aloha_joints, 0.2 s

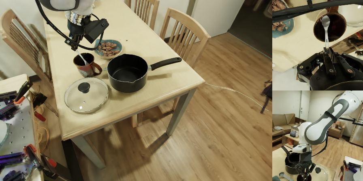R joints -21 16 43 -136 21 138 -126, 399 248 169, -28 34 -90, -75 -66 -1, 12. Camera 356 -416 584, 31 54 -78, 87 -49 0
[-0.367, 0.284, 0.750, -2.381, 0.369, 2.412, -2.205, 0.14]

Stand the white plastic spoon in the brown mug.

[-0.337, 0.307, 0.723, -2.395, 0.323, 2.450, -2.168, 0.00]
